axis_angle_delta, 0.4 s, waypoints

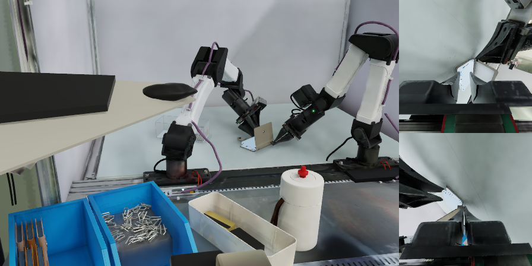R 224 -80 17, 45 53 -72, -47 -54 -70, 0. L 288 -26 33, -45 -61 -65, -55 -38 74, 23. Camera -1033 393 534, 93 -14 -35, -15 -99 0

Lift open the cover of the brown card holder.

right position: 0.0 0.0 0.0
left position: 0.1 -0.1 -0.1; rotation: -0.78 -0.36 -0.51 0.6; gripper: 2.3
